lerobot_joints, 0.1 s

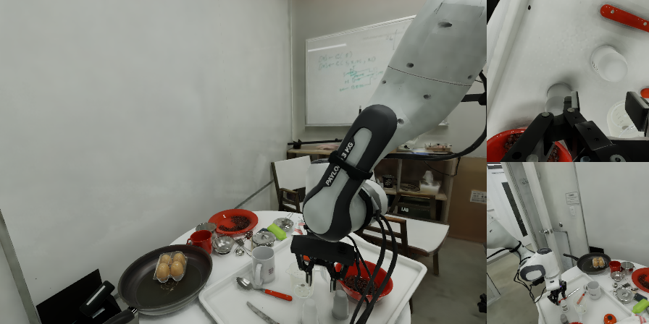R joints 23 45 -19 -118 40 157 56, 556 5 124, 0 2 -100, 99 12 0, 52. Camera 422 545 606, 53 -81 -24, -84 -54 -6
{"j1.pos": 22.9, "j2.pos": 45.5, "j3.pos": -18.9, "j4.pos": -117.8, "j5.pos": 39.6, "j6.pos": 157.4, "j7.pos": 55.6, "grip.pos": 59}

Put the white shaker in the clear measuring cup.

{"j1.pos": 24.8, "j2.pos": 48.8, "j3.pos": -19.6, "j4.pos": -113.8, "j5.pos": 38.2, "j6.pos": 156.2, "j7.pos": 58.6, "grip.pos": 59}
